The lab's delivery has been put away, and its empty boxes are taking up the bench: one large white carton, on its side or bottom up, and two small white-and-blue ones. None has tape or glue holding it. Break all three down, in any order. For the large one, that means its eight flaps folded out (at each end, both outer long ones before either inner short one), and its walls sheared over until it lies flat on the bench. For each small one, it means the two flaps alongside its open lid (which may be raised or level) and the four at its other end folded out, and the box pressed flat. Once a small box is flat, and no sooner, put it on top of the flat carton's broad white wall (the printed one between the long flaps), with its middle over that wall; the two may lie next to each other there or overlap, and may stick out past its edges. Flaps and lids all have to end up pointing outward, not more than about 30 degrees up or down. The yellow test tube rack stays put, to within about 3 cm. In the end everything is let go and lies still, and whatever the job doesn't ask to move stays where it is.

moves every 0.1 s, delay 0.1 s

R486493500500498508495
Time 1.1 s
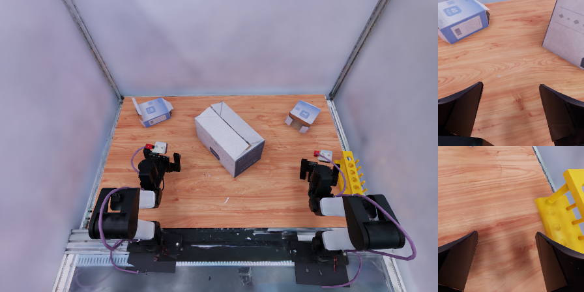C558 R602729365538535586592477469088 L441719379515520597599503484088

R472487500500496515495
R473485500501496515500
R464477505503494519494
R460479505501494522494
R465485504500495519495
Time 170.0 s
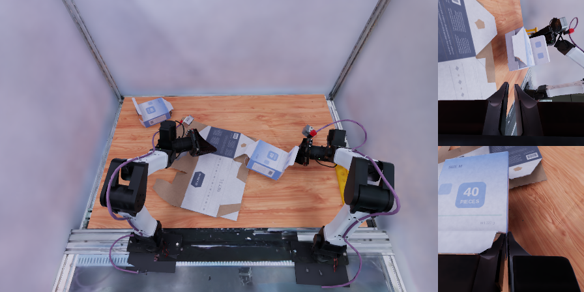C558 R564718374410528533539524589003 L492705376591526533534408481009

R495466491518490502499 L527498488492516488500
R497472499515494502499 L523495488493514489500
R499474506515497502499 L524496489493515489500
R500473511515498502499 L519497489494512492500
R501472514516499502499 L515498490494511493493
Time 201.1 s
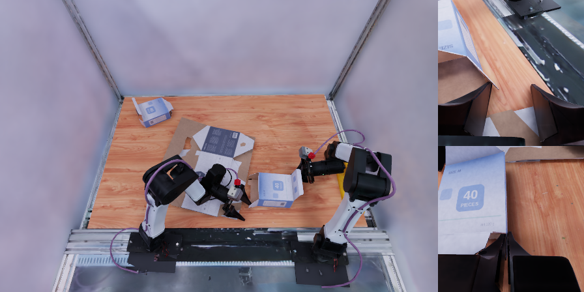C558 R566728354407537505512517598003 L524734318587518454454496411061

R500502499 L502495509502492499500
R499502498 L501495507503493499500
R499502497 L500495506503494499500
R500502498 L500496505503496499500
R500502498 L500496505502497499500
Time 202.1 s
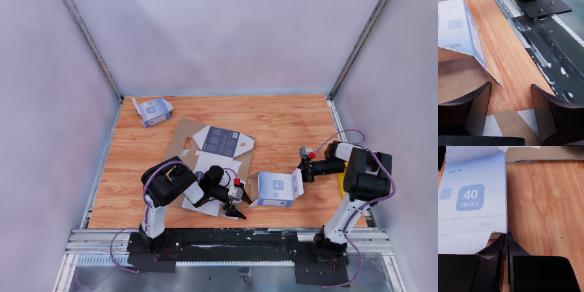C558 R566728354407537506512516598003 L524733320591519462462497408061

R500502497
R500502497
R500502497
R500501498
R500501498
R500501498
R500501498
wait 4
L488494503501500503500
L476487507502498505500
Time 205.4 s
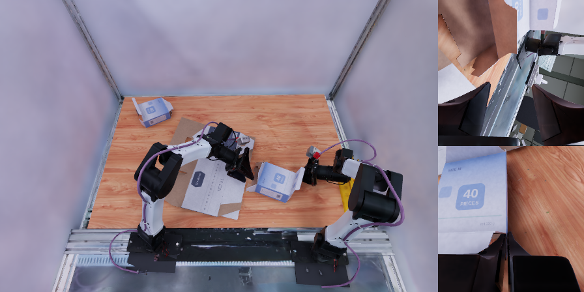C558 R572729357414539534543519588003 L526713348583546469540411477065

R501498506 L498512517499501520500
R501498505 L495512511499502519505
R500498503 L495511509499502517505
R500498501 L498507514501502515500
L499508512501502513500
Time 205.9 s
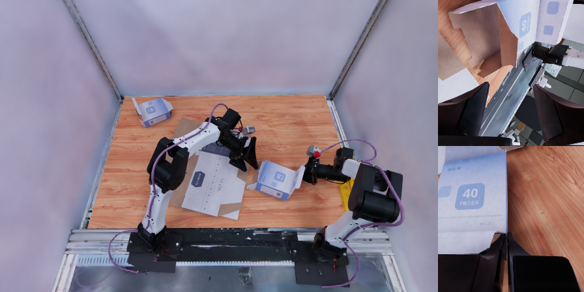C558 R573729358415539535544517588003 L528711357574559469554420476069

L497509508501502512500
L497510506500502511500
L498510505500502510500
L499509506501503509500
L500508506501503509500
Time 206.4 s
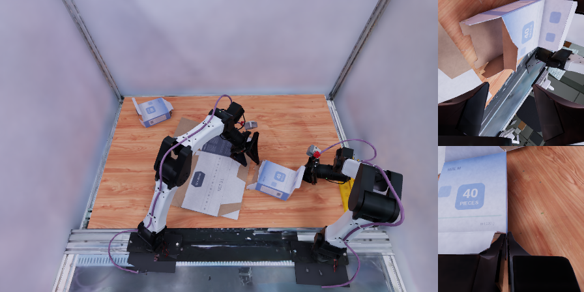C558 R573729358415539535544517588003 L529710362569565470560424474069

L500509504501503508500
L498510500500502507500
L497512497499502507500
L497512497499502506500
L498511498500502505500
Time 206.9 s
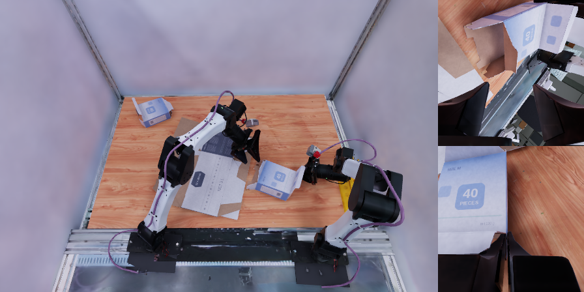C558 R573729358415539535544516588003 L529709364567568470562427473069

L499511499500502505500
L499509499500502504500
L499506499
L499503499
hold
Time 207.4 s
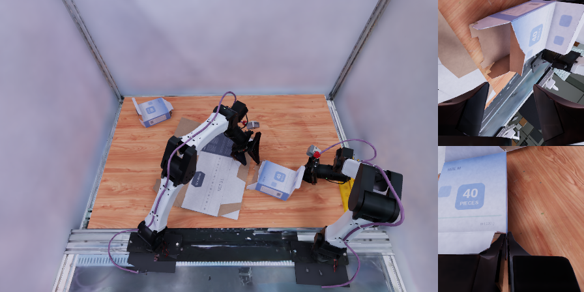C558 R573729358415539535544516588003 L529712363563571468565429472069

hold
L501498501
L501498501
L501498501
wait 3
L507506497500499499495
L512512495500499499495
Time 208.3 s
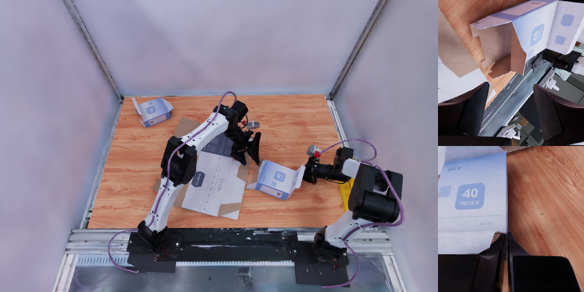C558 R573728359415538535544516589003 L529712363563571468565430472069

L515516494
L515517493499498500494
L513516495499498500494
L511516498499497501500
L508516499499497501500
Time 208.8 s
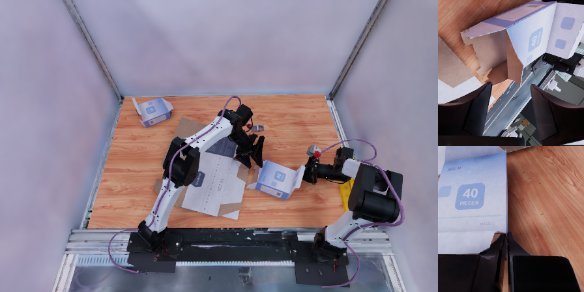C558 R573728359415538535544516589003 L533715361564570468563429470060

L507517498499497502500
L506519497498497502500
L506518497498497502500
L504515498498498502500
L502513499498498502500
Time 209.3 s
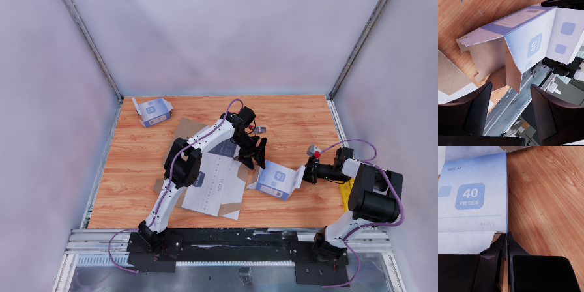C558 R573728359415538535544516589003 L536717360564570469564429470060

L501512500498498502481
L501511500499498502481
L501510500499498501467
L502510500499498501479
L501509499498498501464
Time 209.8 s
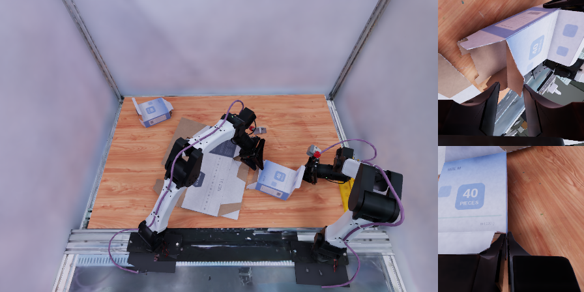C558 R573728359415538535544516589003 L537719360564570469564429471030

L500507499499499502477
L500506499499499501486
L500504498
L500504498
L500502498
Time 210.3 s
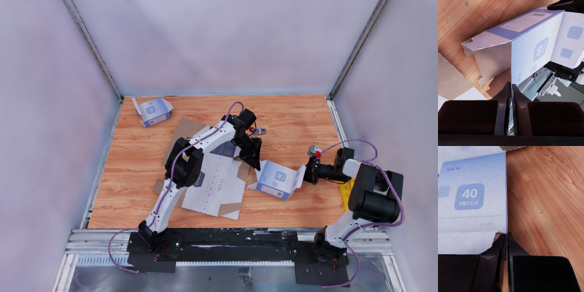C558 R573728359415539536544516588003 L537720360564571470565429471002

hold
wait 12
R499500500500500501525
R499500500500500501525
R499500500500500500522
hold
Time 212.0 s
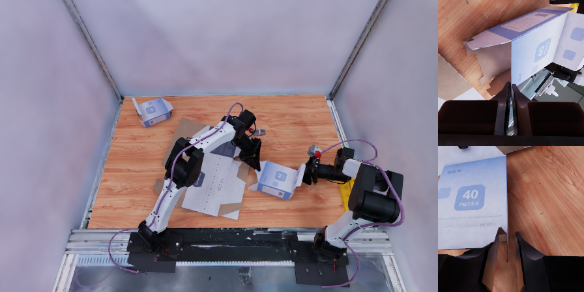C558 R573728359414537536544517588025 L537721360564570469565429474002

R501502500
R501502500
R502502500
R515501494500500499505
R529499487500500499505
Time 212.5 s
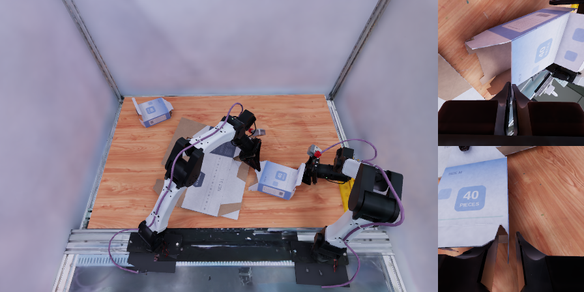C558 R572728359414537535544517588027 L537721360564570469565429474002

R541498482
R533501481
R507503467497496499516 L498500503
R486503456497492497516 L498500503
R481503457497492496512 L498500503
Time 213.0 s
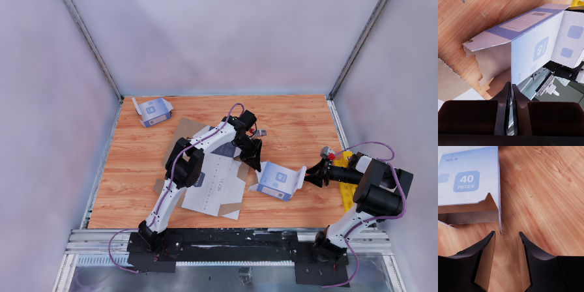C558 R583727356415536538545514588040 L537721359564570469565429473002

R480502453496492495516 L498500503
R482502456497493494515 L498500503
R483505455496493494511 L498499503
R487506463495494495500 L499499502
R488507468494494496500
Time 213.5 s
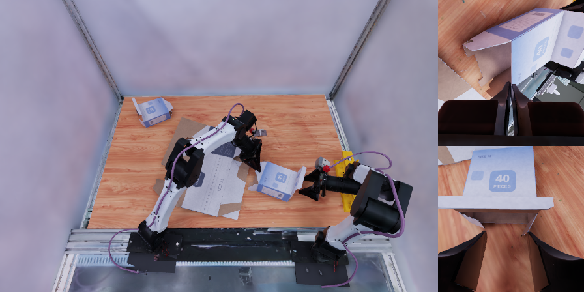C558 R576725344414538534540510591061 L537721359564570469564429472002

R487509472493494497500
R486510472494495497500
R488509474494495497500
R492508478495496497500
R494509481495497497500
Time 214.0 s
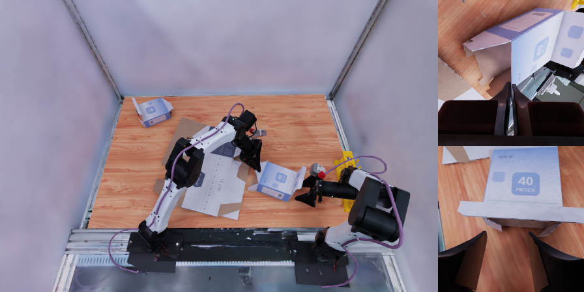C558 R571725338413539529536511593061 L537721359564570469565429472002

R494510480495497497500
R493509480496497497500
R494508482496497497500
R497508485496498497500
R499508487496498497500
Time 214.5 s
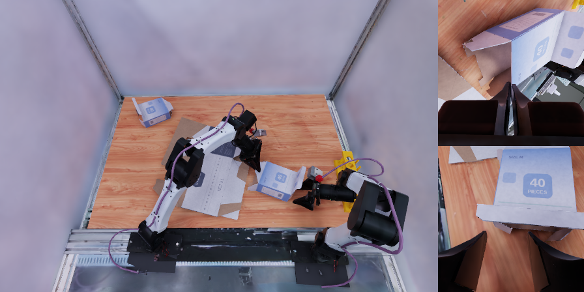C558 R569726335412539527533511594061 L537721359563571469565429472002

R500508489495499497500
R500508489495499497500
R500508489495499497500
R501508488496499497500
R501507490496499497500
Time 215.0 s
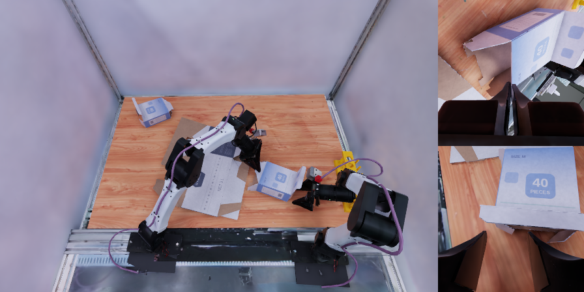C558 R568727334412540526533512594061 L537721359563571469565429472002

R501504493497499498500
R501502496
R501500497
R500500498
hold
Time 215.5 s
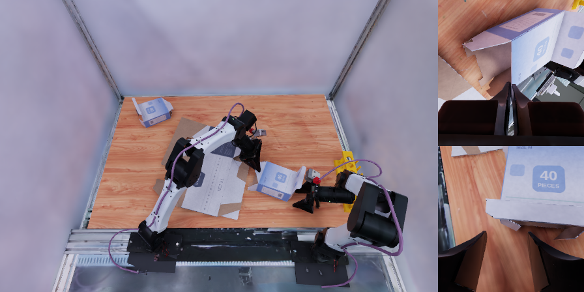C558 R568728332413543524532514594061 L537721359563571469565429472002

hold
hold
hold
R504500513500499502500
R509501525499498503500
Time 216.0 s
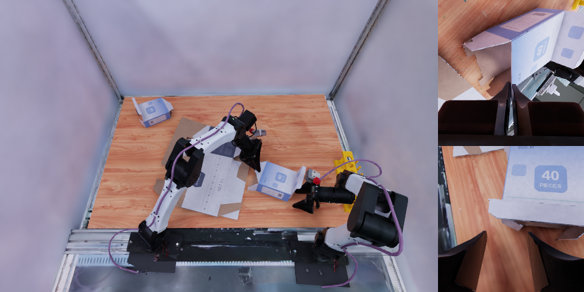C558 R568728331413543523532515594061 L537721359563571469565429472002

R512501534500498503500
R513500539
R511498535
R509497533
R505497525
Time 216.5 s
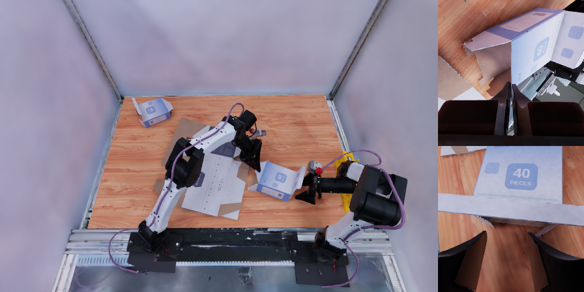C558 R573729341412542521530516594061 L537721360563571469565430473002

R502498517
R494498497 L500500497
R488498481 L500500496
R488498480 L500500496
R484498472 L500500497
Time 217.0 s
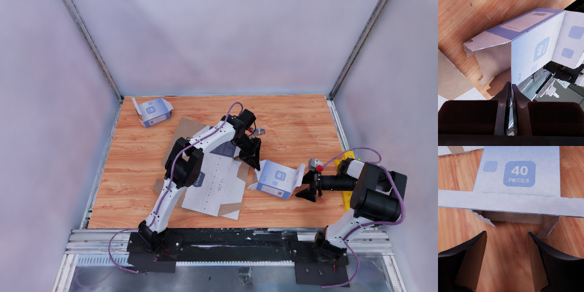C558 R572730341412542521530517594061 L537721361564571471566430473002

R484498473 L500500497
R485499475 L500500497
R486498489503500501500 L500500497
R486498504504500501500 L500500497
R483499510503500501500 L500500498
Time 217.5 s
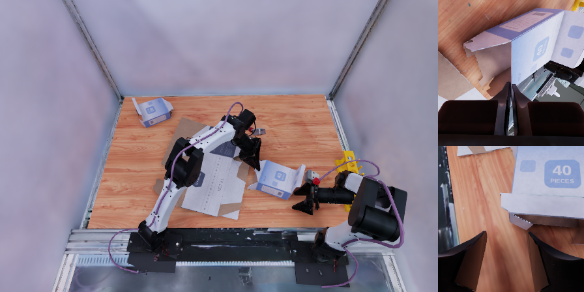C558 R567730330411542520530518594061 L537721361564571470565429472002

R480498511502501502500 L500500498
R485496511502502503500
R490496510501503504500
R491495505502502504500
R489495500503501504500
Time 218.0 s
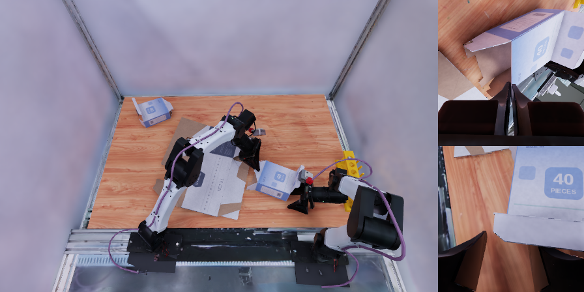C558 R563731331412544520530517594061 L536721360563571469565430472002

R492495495503500504500
R496494494502500504500
R498495491501500504500 L500500503
R500495487500500504500 L500501503
R499495484499500504500 L499501504
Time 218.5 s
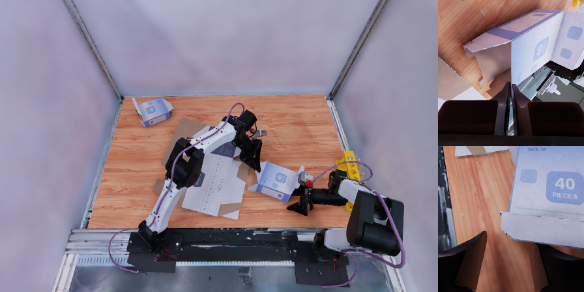C558 R563730330413544521530514594061 L537721359563570468565429472002

R497495482499500504500 L499501504
R496496483499499504500 L499502503
R496496484499499504500 L500502502
R497496486498499504500 L500502502
R498497486498500503500 L500501502
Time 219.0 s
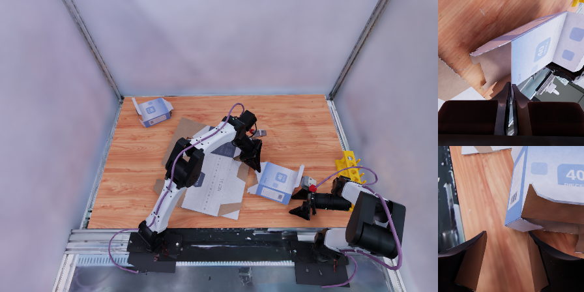C558 R564730325412542522530514594061 L537721359564570468565429473002

R498498490
R498499492 L498501499
R498499495 L497501499
R499499496 L497501499
R499500497 L497501499
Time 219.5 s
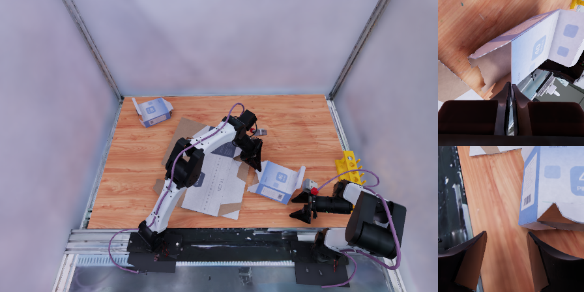C558 R564729322411541521530516594061 L538721360565570469564429472002

R499500498 L498501499
L498501498
L498500498
L498500498
hold
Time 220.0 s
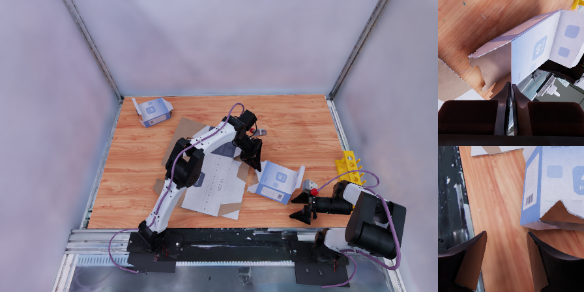C558 R564729322411540521530516594061 L538721359564571470565429472002

hold
hold
hold
hold
R505499503
R511498505
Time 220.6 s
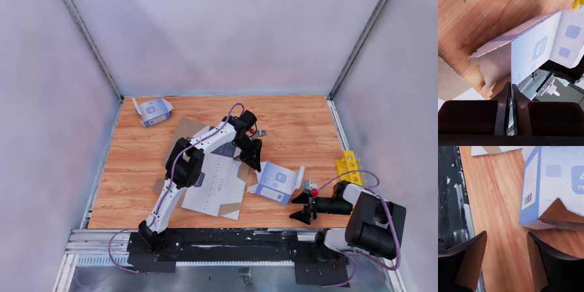C558 R564729322411540521530516594061 L537721359564571469565429473002

R513499513502503500514
R513500521504505498514
R512501526507507496523
R512501531508509496514
R503500531507508497510
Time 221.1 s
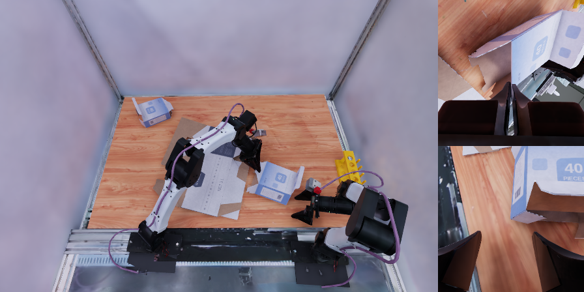C558 R567730325413541527535514592082 L537721359563571469565429473002

R492499528505506499500
R483499524503503501500
R480496524502503502500
R488495523502503503500 L501497501
R493495519502503504500 L500495501
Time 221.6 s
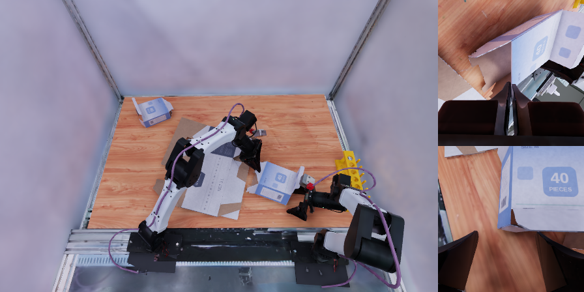C558 R563731330416544531539510592087 L537721359563571469565429472002

R501495521502503503500 L501492501
R504495522502502503500 L501490501
R505495523502501503500 L502490501
R506492526504500502500 L503490503
R507490528506500501500 L503490504
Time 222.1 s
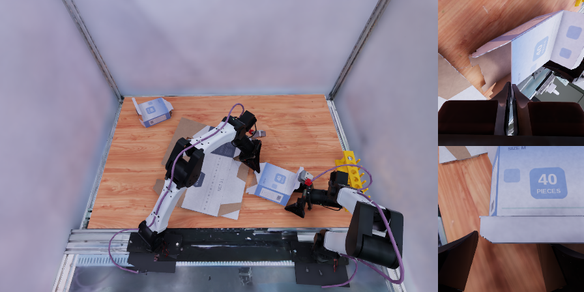C558 R563732333416544532541514590087 L536721358562571468566430474002

R505490524507500501500 L504490504
R504492522506500501500 L504490504
R504492521506500501500 L504490504502500498498
R506492523506500501500 L504490504
R507491525506500501500 L503492504
